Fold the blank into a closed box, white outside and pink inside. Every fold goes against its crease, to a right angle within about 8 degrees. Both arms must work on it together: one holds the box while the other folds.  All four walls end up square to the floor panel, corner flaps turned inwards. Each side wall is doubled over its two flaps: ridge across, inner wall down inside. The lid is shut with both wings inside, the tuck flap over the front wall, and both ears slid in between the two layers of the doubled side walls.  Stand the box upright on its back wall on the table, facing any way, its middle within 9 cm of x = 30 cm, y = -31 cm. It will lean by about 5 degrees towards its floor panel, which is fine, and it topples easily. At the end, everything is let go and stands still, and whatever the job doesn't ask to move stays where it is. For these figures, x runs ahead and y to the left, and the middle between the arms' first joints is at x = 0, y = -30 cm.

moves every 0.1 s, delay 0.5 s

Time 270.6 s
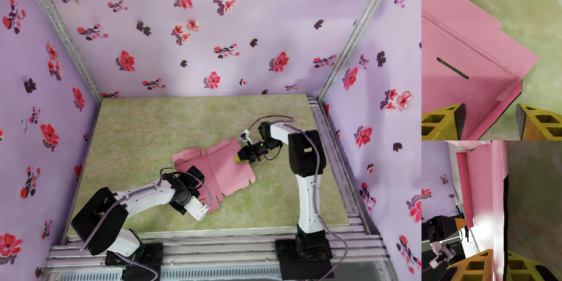C557 R529734376416544469541590515002 L481741332512598514439518423045

hold
hold
hold
hold
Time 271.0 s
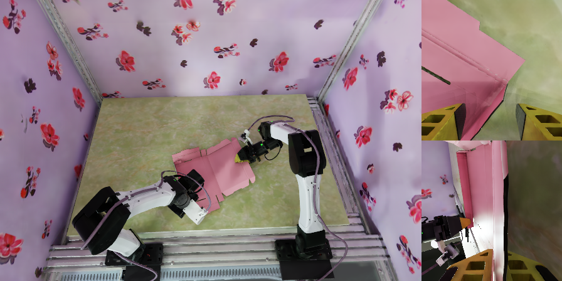C557 R529734376416544469541590515002 L479744330509599512437515424045

L505499501500498500500
L510499503499495500500
L514498506499493500500
L519496510500490499500
L517492513502485498500
L512492512502481499500
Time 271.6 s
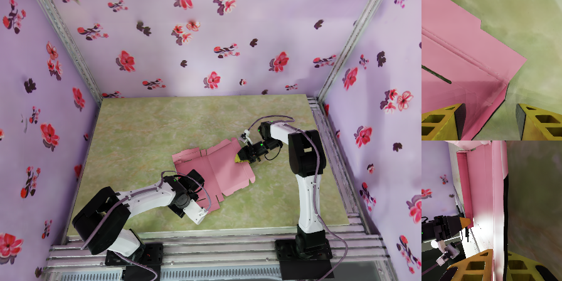C557 R529734376416544469541590515002 L480744330509599513437515424045

L507494512502478500500
L506494512502476501500
L504494511502476501500
L503494510501475502500
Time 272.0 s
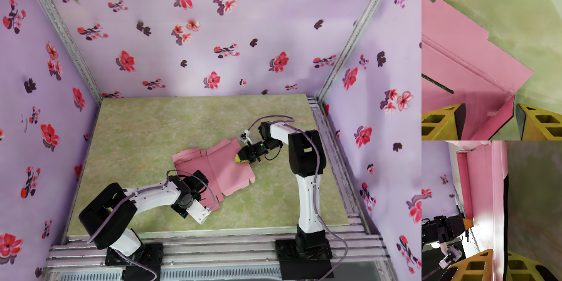C557 R529734376416544469541590515002 L483745331507599512442513420045

L502495510501475502500
L502495509501475503500
L500495509499474503494
L498495508498473504494
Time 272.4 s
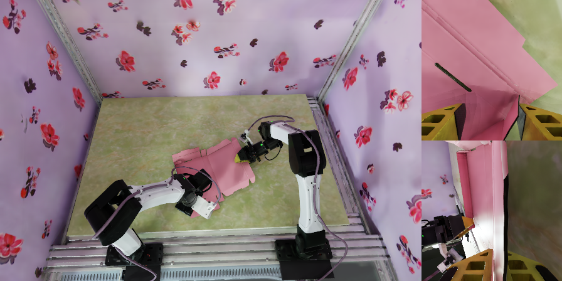C557 R529734376416544469541590515002 L485745333504599515458515410045

L496495508497472505500
L494496508496472506500
L493496508496472506500
L492496508496471506500
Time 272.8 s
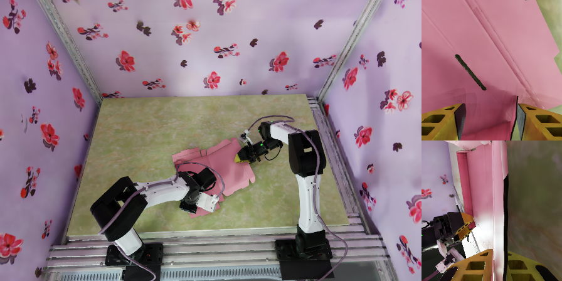C557 R529734376416544469541590515002 L485745335499599516479515403044

L490496508495471507500
L490496507495471507500
L490496507494477508500
L490496507492483508500
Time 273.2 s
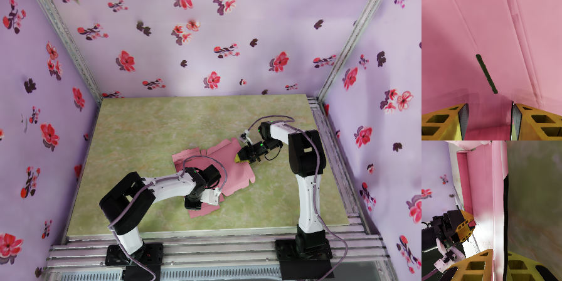C557 R529734376416544469541590515002 L486745337492599512501512401040

L491496505493489507500
L491496505492492506500
L491496503491493507500
L492496503491494506500
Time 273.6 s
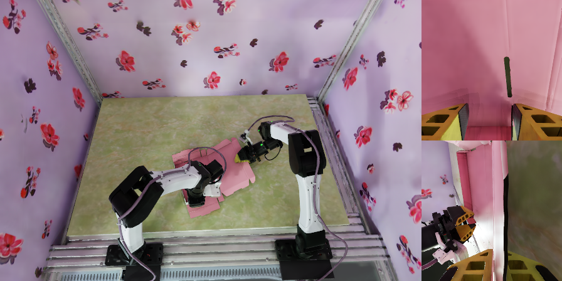C557 R529734376416544469541590515002 L486745340486599505524509403040

L493496500493495504500
L492496497494496503500
L493496496495496503500
L493496498496496502500
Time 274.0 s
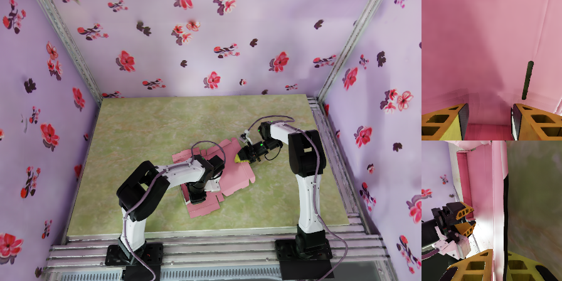C557 R529734376416544469541590515002 L485745342481598500530506405040

L494496498496497502500
L495497499497497502500
L497498499497498501500
L498499499
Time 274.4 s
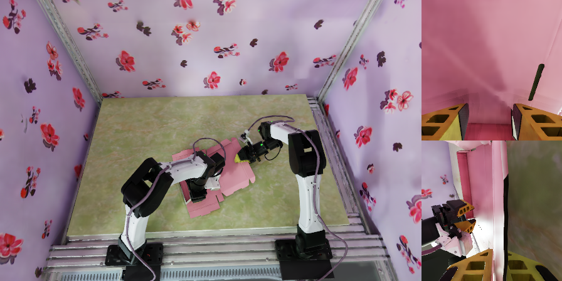C557 R529734376415544469541590515002 L485745343479598497532504405040

hold
hold
hold
hold
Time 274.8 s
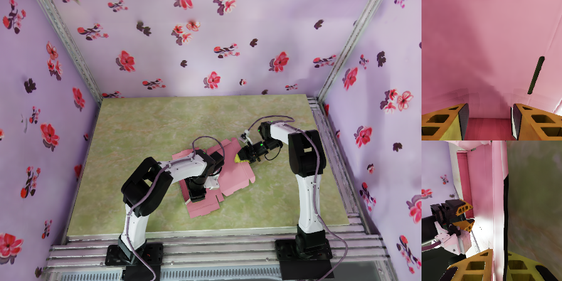C557 R529734376415544469541590515002 L483744342478597493534501406040

L501500495501500499469
L502500491502500497469
L502500493503501497484
R501501498 L503499494505501496500
R501502499 L505496495506501494500
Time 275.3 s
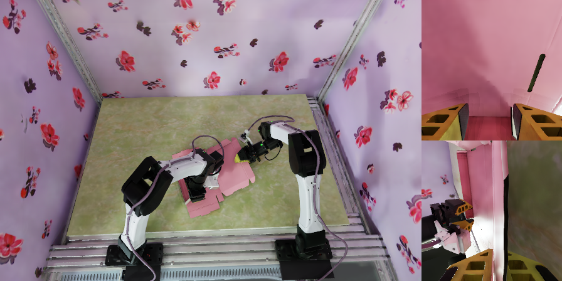C557 R529734376415544469541590515002 L483744342478597492535501406040

L507494494507501493500
L508494495506502493500
L509495494506502492500
L510496493506502491500
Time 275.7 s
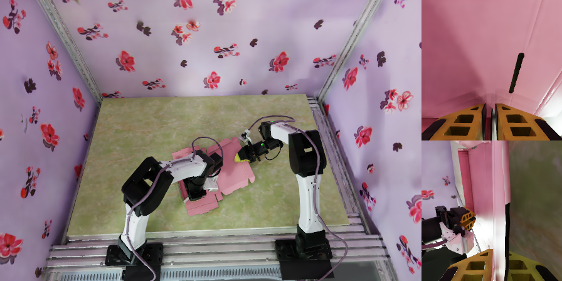C557 R529734376415543470540590514002 L482745339477597488536497407009

L509496493506502492500
L511496496505502492500
L511496499505501493500
R499499501 L510497499504501493500
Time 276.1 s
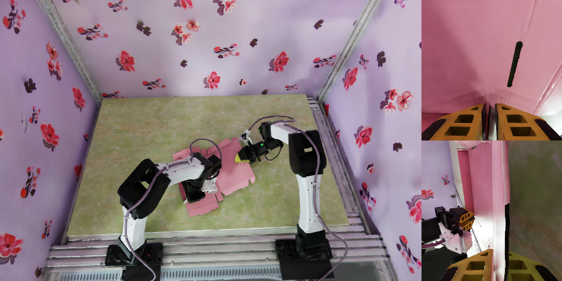C557 R529734376415543469541590513002 L482745338480597491536499407009

R499499502 L509496499504501494500
R499498502 L509496499504502494515
R499499502 L509496499503501495515
R499499501 L507498500502501496508
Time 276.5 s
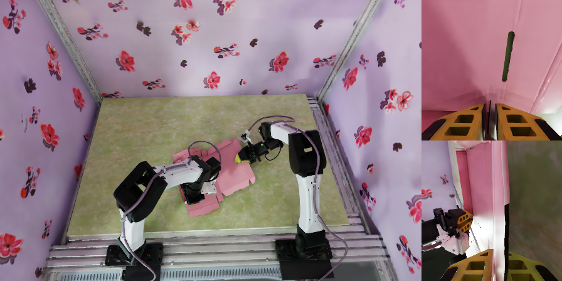C557 R529735376416544469542590514002 L482745336481598493536500407009

R499499501 L503500500
R499499501
R499499501
R499499502
